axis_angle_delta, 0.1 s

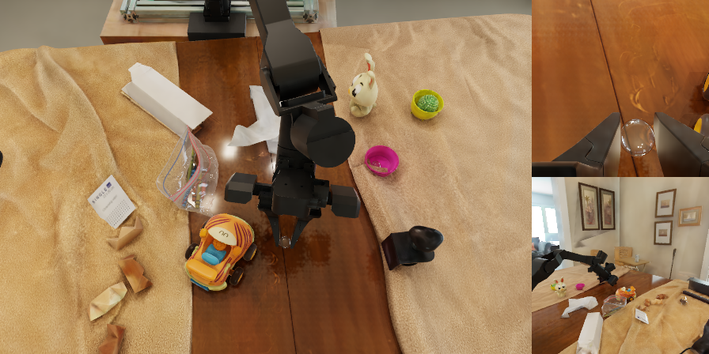R 612 155 71, 71 -9 -70, -13 -99 0, 15. Camera 769 127 586, -45 0 -89, -1 100 0

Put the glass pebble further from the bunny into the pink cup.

position: 0.1 0.0 0.4; rotation: -0.05 -0.60 -0.80 0.6; gripper: 1.1
